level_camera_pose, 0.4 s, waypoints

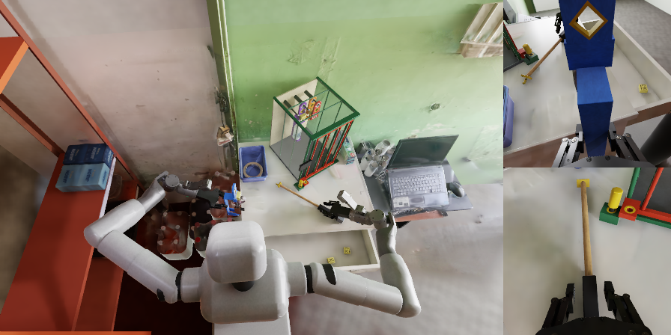R 334 1202 509, -70 54 46, 55 0 84, 37. L -128 1107 496, 89 42 -15, -17 0 -99, 30. Camera 1241, -1 85 52, 100 1 0
R584801377430554546555500584037 L468777374589542485483500401030

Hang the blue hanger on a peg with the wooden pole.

R583804378430554546555500584033 L468777374589542485483500401000
